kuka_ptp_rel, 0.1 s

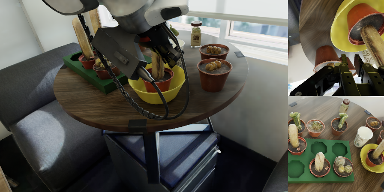R joints -39 6 9 -125 48 150 -58, 577 -280 146, 56 12 -82, 12 97 22, 19. Camera 229 -578 379, 52 62 -59, 71 -70 -11

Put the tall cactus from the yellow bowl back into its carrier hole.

PTP_REL {A1 -0.09, A2 0.16, A3 0.10, A4 -0.30, A5 1.15, A6 0.03, A7 -1.53}
GRIP(19.2)
